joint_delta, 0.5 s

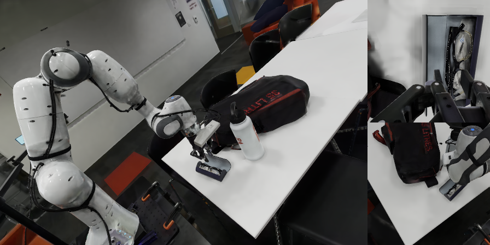R joints 8 27 -7 -140 14 167 -108, 463 -13 84, -1 0 -100, -100 -9 1, 27. Camera 156 -692 681, 36 82 -44, 68 -56 -48

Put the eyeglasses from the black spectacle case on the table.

R515561502501497565513501
